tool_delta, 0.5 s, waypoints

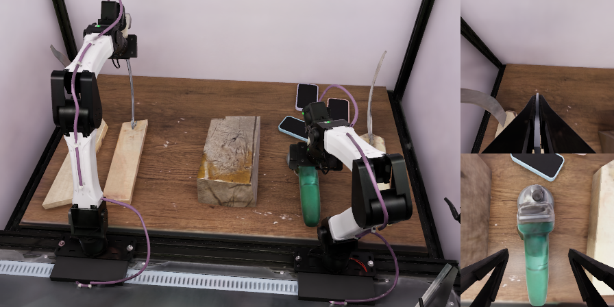R 229 936 907, 3 89 46, 100 0 -6, 87. L -318 782 1238, 0 65 76, 100 0 0, 3. Camera 1045, 0 70 71, 100 0 0

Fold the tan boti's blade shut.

R500500500500500500501 L498499564499479501497
